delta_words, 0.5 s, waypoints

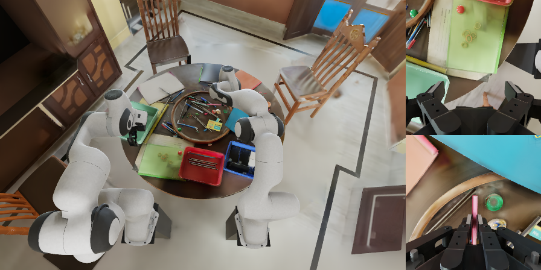R 149 1186 937, 1 100 2, -4 2 -100, 7. L -327 948 528, 2 100 -1, -1 -1 -100, 85. Camera 1257, 1 87 50, 100 -1 0

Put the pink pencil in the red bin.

R left 2 up 9 near 7 tipnear 1 tipleft 1 close 7
